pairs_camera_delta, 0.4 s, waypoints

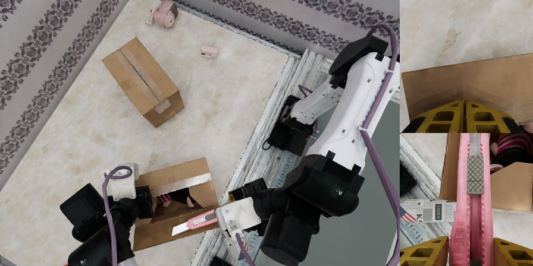R 89 180 519, -46 35 82, -34 -92 21, 34. L -151 150 575, 11 -23 97, 97 -17 -16, 0. Camera 767, -2 -21 -98

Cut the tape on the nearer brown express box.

R: position x=-7 y=-9 z=-19 rotation rx=+1.2 ry=+0.1 rz=+0.1 grip=-34 | L: position x=-4 y=-11 z=-15 rotation rx=-0.3 ry=-0.7 rz=+0.1
